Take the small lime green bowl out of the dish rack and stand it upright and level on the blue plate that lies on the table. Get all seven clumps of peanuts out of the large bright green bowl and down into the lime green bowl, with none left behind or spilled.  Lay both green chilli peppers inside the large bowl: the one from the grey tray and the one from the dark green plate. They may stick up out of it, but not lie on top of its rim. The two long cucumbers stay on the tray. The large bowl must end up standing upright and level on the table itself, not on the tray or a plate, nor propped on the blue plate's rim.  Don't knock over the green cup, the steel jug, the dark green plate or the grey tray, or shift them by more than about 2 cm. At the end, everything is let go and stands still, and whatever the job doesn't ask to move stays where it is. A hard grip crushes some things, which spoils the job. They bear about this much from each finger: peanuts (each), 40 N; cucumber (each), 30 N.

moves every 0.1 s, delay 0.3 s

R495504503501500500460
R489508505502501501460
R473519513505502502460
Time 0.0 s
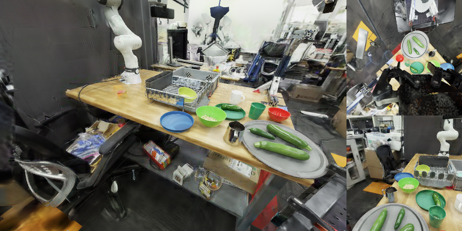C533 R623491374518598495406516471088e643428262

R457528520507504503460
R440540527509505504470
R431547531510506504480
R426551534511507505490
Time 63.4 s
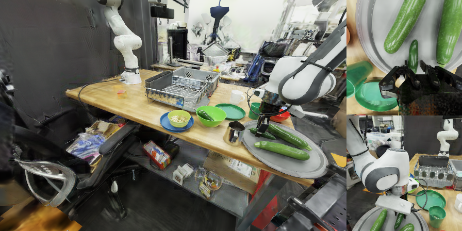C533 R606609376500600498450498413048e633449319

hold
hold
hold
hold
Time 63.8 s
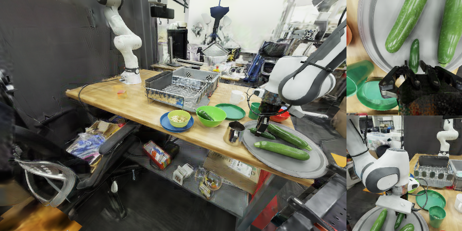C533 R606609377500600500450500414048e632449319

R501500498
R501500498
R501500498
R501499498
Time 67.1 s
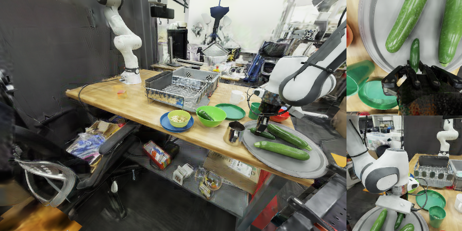C533 R606609377500600500449500414032e632449319

hold
hold
hold
hold
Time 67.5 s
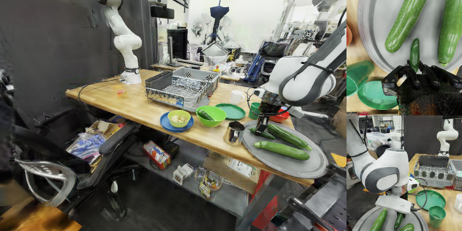C533 R606609376500600500449500414032e632449319

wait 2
R500493501
R500486501
R493469505501501502500
R486455509503503503500
R467447519505505505500
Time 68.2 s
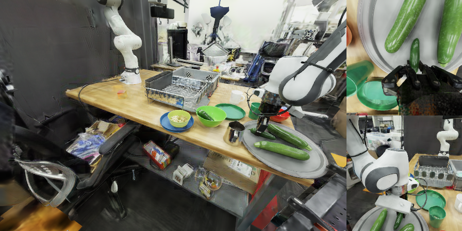C533 R606608376500600499449499414032e633448318

R452445527507507507500
R439451533508509509500
R431458539509511510500
R427468543509513511500
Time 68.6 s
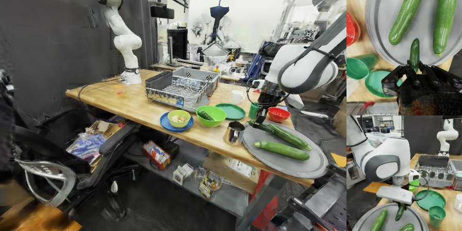C533 R598595381496600503446500416032e633444312

R423477546509514512500
R422486548509514513500
R422495549509514514500
R432504546508512512500
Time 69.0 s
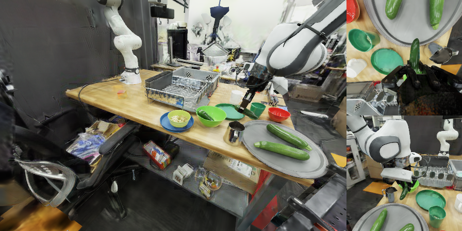C533 R579581392487598513439503421032e630442309

R442510543507511511500
R458512536506509508500
R469512529505507506500
R481511522504505504500
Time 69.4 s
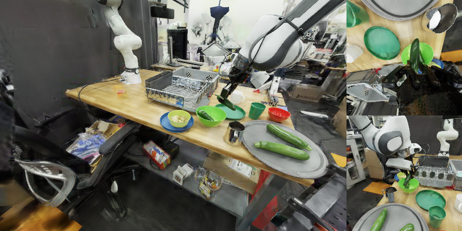C533 R558576402478595522431501428032e624445312

R489510517503504503500
R493509513503503503500
R495508512502503502500
R495508510502503502500
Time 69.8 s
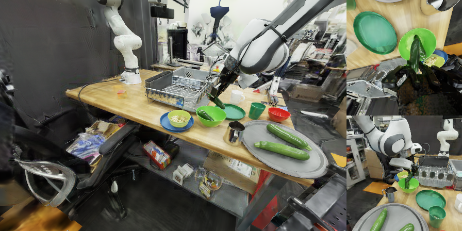C533 R552577406476594525428500430032e621449315

R495508510502503502500
R495509508502502502500
R496507505
R497504503
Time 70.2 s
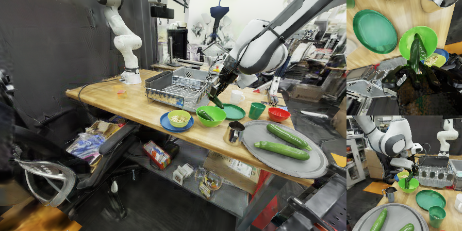C533 R552578408475593526427500431032e620450316

R499500502
R500498501
R501497500
R501498499
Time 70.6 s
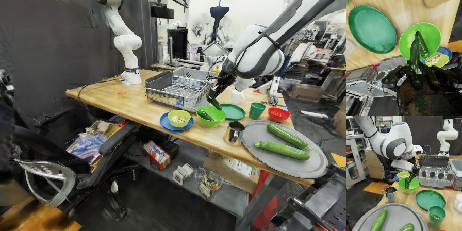C533 R550580409474593527427500432032e619451318

R502498498
R502499498
R502499498
R502499498
R502499498
R502499498
R502499498
R502499498
R502499498
R502499498
R502499498
R502499498
R503506498500502499500
R503514498500504499500
R504528498500509500500
R502540499500512500500
